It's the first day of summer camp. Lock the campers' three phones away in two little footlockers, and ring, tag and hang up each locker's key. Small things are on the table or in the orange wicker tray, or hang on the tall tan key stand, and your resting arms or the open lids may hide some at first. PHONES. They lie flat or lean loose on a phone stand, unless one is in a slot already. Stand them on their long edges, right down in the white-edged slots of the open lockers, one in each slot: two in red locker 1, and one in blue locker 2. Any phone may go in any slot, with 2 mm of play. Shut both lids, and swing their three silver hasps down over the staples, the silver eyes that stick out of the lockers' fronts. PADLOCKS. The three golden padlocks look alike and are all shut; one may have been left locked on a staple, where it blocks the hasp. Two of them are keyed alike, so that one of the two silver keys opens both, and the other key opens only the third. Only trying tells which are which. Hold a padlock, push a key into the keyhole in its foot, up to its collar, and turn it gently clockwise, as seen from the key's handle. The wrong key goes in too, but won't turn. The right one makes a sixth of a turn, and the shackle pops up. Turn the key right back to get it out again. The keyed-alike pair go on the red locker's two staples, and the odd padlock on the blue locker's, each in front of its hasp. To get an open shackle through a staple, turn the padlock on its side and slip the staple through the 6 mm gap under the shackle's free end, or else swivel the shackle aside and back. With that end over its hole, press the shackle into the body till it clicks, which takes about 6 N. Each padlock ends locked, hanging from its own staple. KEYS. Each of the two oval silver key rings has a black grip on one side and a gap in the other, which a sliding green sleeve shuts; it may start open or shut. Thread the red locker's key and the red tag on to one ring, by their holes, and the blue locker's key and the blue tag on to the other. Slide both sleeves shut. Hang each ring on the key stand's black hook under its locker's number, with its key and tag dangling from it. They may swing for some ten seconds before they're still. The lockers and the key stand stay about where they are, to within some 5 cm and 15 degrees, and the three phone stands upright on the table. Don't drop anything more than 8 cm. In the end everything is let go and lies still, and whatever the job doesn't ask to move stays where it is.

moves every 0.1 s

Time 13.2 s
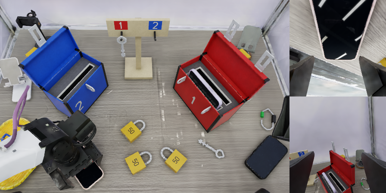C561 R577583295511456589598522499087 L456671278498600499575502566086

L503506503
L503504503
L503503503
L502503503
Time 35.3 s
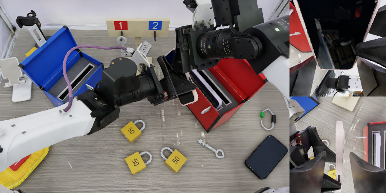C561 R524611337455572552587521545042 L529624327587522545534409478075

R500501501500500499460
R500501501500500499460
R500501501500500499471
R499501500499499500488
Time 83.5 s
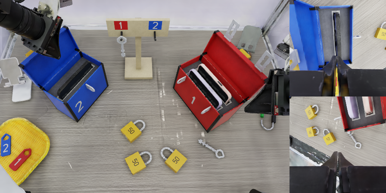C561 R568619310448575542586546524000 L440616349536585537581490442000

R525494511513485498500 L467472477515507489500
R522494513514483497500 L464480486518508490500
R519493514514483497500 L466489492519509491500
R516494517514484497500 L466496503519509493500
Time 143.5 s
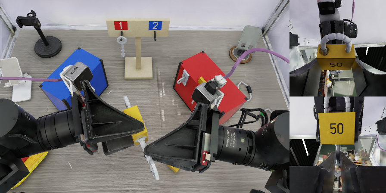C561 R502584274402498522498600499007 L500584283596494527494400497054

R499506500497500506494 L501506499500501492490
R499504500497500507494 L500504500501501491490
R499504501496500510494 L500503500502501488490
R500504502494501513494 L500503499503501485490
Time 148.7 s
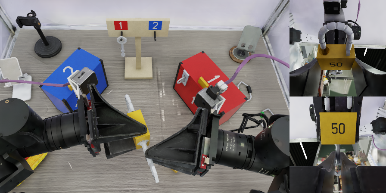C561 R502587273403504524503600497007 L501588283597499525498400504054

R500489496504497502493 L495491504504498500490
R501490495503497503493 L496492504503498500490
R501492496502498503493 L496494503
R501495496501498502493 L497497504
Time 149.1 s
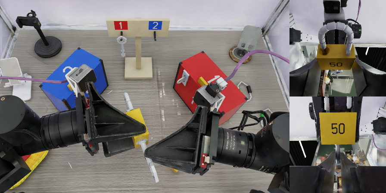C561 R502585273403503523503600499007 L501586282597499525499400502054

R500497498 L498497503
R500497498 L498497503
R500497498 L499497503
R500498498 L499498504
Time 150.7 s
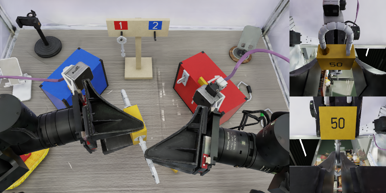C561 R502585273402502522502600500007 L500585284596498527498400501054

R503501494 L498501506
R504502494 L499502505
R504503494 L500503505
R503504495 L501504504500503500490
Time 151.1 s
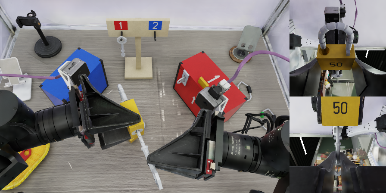C561 R503583270402500521500600501007 L499585286596498529498400500054

R503506496498502499493 L501503504500503500490
R501509496497502497493 L500501502500504500490
R501512497497502497493 L499500503501504499490
R501513497496502496493 L499499503501504499490
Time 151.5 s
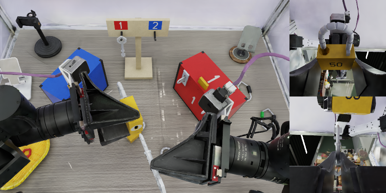C561 R504581268402497521497600503007 L498586289596500529499400502054

R501514498496502496494 L500498502501504499490
R500516498496502495494 L500497501501504499490
R499517499496502495494 L501496499501504499490
R498518501495502494494 L501496498501503498490
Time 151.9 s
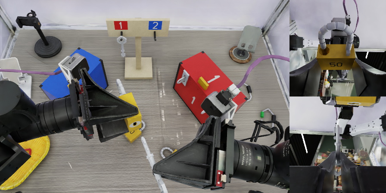C561 R505580266402496521496600503007 L498586290596500529499400502054

R498518503495502494494 L502497497501503499490
R498518504495502494494 L502498497501503499490
R498517503496502495493 L502499497501503499490
R498517503496502495494 L502499498501503499490
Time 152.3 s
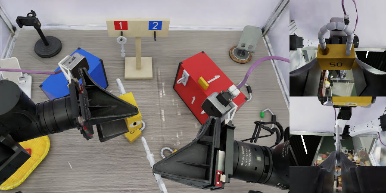C561 R505581267402497522498600502007 L498586290596499528499400501054

R498515502496501495494 L501499498
R498514501497501496494
R499511501498500497494
R499508501
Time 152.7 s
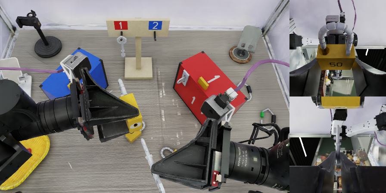C561 R505584267403501523501600500007 L498585289597498526498400500054

R499504500
hold
L500502501
L500502501
L500502501
hold
hold
L500502501
L501502500
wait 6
R501499498 L499503502
R502499495 L498505506499500502490
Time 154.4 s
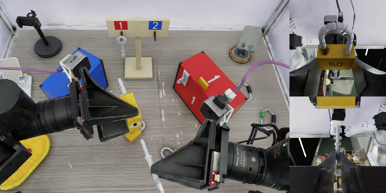C561 R505585267403502523502600499007 L498585289597498526498400500054

R504500491 L495514508497499506490
R505499488 L493522509495499511490
R505500492 L491534504493499517490
R503503498499503499494 L491542499491501522490
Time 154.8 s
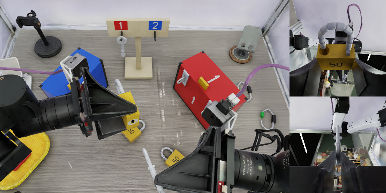C561 R506583263402499520499600501007 L496590293596506529504400505054

R501507503498503497494 L491546495490501525490
R500507503498503497494 L490549494490501526490
R500508503498503497494 L489553494489500527490
R500507503498502497494 L488555494489499528490
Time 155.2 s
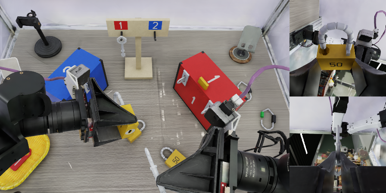C561 R506583263402498521499600501007 L494605292591532527529406517054

R500506502498502497494 L487554494489499529490
R500504501 L487552493489500528490
R501502501 L487551491489501528490
L486551490489501528490
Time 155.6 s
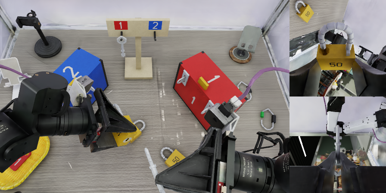C561 R506585263403502523502600500007 L491620292578557524551419528054

R501498499 L485550490489501528490
R500497499 L485548490489500527490
R500497500 L484547490489500527490
R500497500 L484547490489500527490
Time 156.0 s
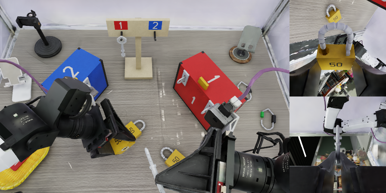C561 R506585263403502523502600499007 L489635291561577517569438537054

R500497499 L484546490488500527490
R501496499 L483545490488500527490
R501497499 L483544490488500527490
R500497499 L482544489488500527490
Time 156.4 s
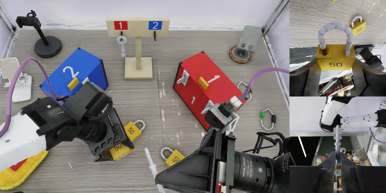C561 R506585263403502523502600499007 L486649290540591509581460543054

R500497499 L482543489487499527490
R500497499 L481543488487498528490
R500497499 L481541488488498525490
R500497499 L482536488489498522490
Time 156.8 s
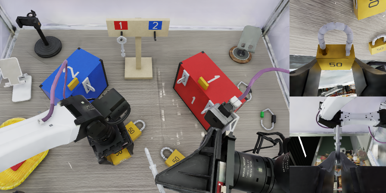C561 R506585263403502523502600499007 L484663289519598500587484546054

R500497499 L483526488491498517490
R501497499 L485520489493499513490
R501497499 L488515490494499509490
R501497500 L489514490495500507490
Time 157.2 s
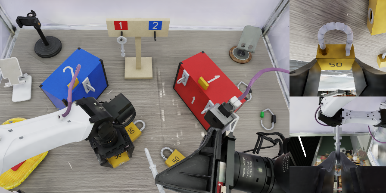C561 R506585263403502523502600499007 L483670289510599496588492547054

R500498500 L490514489495500507490
R500498500 L488514488495500507490
R500498500 L487514486494500507490
R500498500 L486515485494500507490
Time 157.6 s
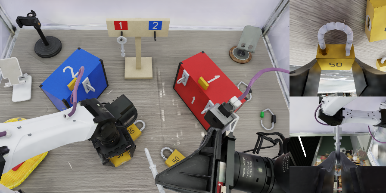C561 R506585263403502523502600499007 L484673290510599497588492547054

R500498500 L485514485494500506490
R500497500 L485513485494500506490
R501498500 L486511485494500506490
R500498500 L486508485494500506490
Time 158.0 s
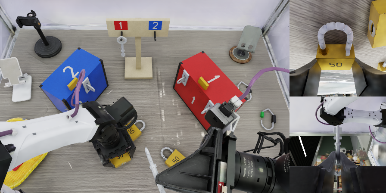C561 R506584263403501523501600500007 L484675290510599498588492547054

L486506485494500506490
L485505484493500507490
L485504484493500507490
L485504484493500507490
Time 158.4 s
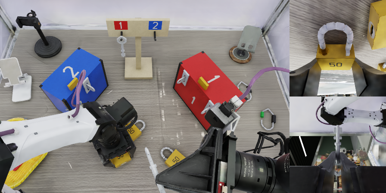C561 R506584263403501523501600500007 L484676290510599498588492547054

L485504484493500507490
L487503486494500506490
L489502488495500505490
L493500492497500503490
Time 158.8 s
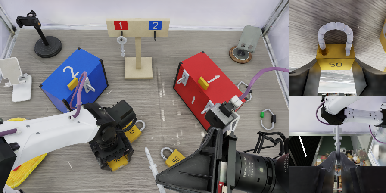C561 R506584263403501523501600500007 L481677287506600493588498548054

L497499496
hold
hold
L501499502
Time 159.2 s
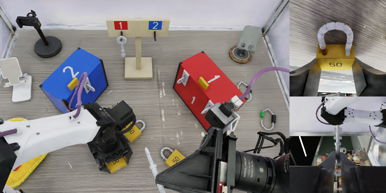C561 R506584263403501523501600500007 L480677286504600492588500548054

L502499502
L502499502
L502499502
L501499502
L501499502
L501499502
L501499502
L501499502
L501499502
L501499502
L502499501
hold
L501499501500501499526
L501499501500500499526
L501499501500500500525
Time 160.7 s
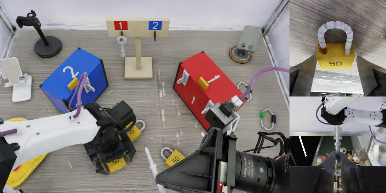C561 R506584263403501523501600500007 L480677286504600492588500548077

hold
hold
hold
hold
hold
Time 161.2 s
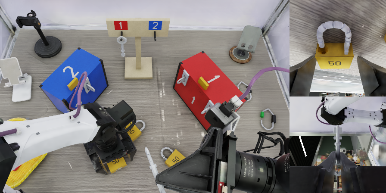C561 R506584263403501523501600500007 L480677287505600492588500548078

hold
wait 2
L499497499
L499493499
L499482499
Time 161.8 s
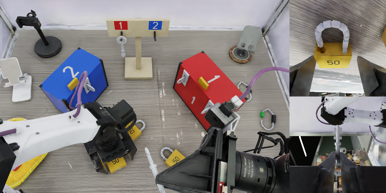C561 R506584263403501523501600500007 L481676287505600492588499548078

L498473499
L498465498500501500500
L496462497
L496468498499506501500
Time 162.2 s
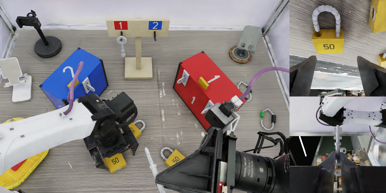C561 R506584263403501523501600500007 L482668288507600494588497548078

L495475500498511502500
L497485504498519503500
L498493507498524504500
L498501510497528505500
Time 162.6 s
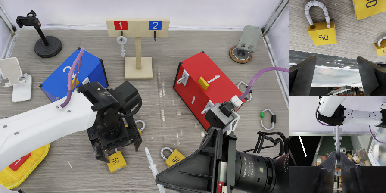C561 R506584263403501523501600500007 L484660291508600495593494537078

L498504511497530505500
L497503512498530504500
L497501513499531503500
L497501514499531504500
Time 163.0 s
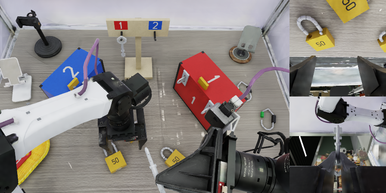C561 R506584263403501523501600500007 L487659296505600493600495508078

L497502515499531504500
L497503516499531504500
L496503515499531504500
L496502515499531504500
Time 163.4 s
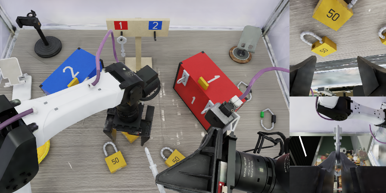C561 R506584263403501523501600500007 L490659302503600493598496480078

L497502515499531504500
L497502515499531504500
L498502514499532505500
L498502514499532505500
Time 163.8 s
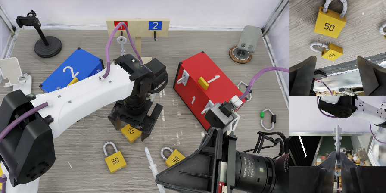C561 R506584263403501523501600500007 L492658309501600494589496455078

L498502515499532505500
L498505513499530505500
L498508511499528504500
L496514505498522504500
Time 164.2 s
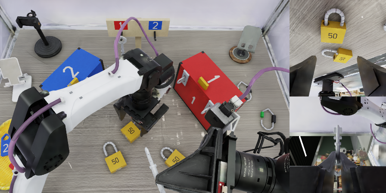C561 R506584263403501523501600500007 L493658314499600496575498434078

L495516502498516504500
L495517500498510504500
L496517500499507503500
L497517498498506503500
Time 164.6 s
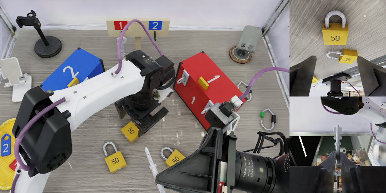C561 R506584263403501523501600500007 L492660315497600495569498428078

L497519498498504503500
L497520498499503503500
L497521497499503502500
L497518497499503502500
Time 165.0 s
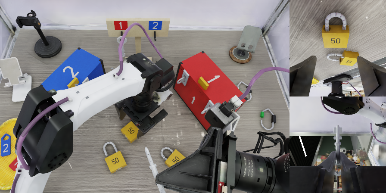C561 R506584263403501523501600500007 L492662314496600495568498427078

L498514498499503502500
L500510499
L499510499
L499509498
L499509498
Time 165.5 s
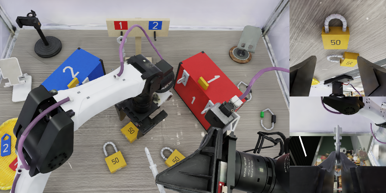C561 R506584263403501523501600500007 L492664314496600495567499426079

L499509498
L498507498
L498505499
L498502500
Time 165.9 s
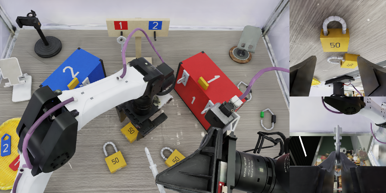C561 R506584263403501523501600500007 L491666314495600494566499425079

hold
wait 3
L499505500
L498510499
L498515498
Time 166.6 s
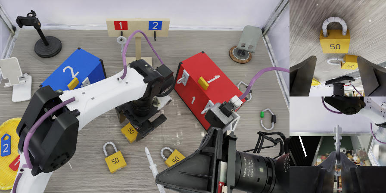C561 R506584263403501523501600500007 L491668313494600493566499425079

L499516499500499500500
L501515501
L502514502
L502513502
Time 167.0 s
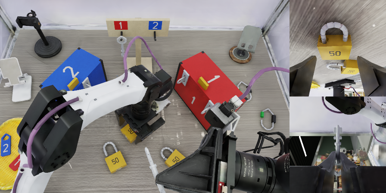C561 R506584263403501523501600500007 L490672313493600493566499425079

L502509502
L502508502
L501508501501498499500
L500510500
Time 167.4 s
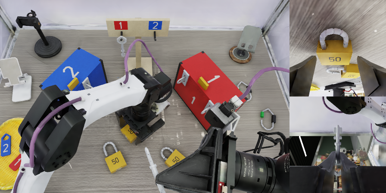C561 R506584263403501523501600500007 L490675313494600493566499425079

L500510500
L501506501
L502503501
L502501501
